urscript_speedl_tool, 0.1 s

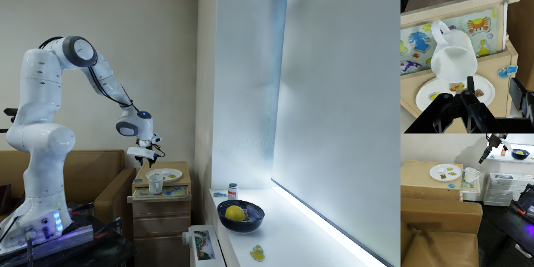R -321 336 1140, -13 89 45, -98 -18 8, 49. Camera 506, 0 13 99, 100 0 0

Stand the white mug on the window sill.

speedl(in_tool([0.026, -0.008, 0.155, 0.06, -0.18, -0.22]), a=5)
rq_move(115)
